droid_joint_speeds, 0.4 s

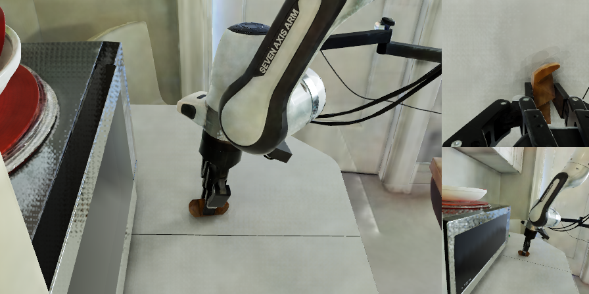R joints -13 35 2 -124 23 170 -48, 574 -131 21, 19 5 -98, -23 97 0, 24. Camera 518 503 620, 4 -81 -59, -100 -5 0

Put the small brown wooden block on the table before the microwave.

[0.00, 0.00, 0.00, 0.00, 0.00, 0.00, 0.00, 1.00]
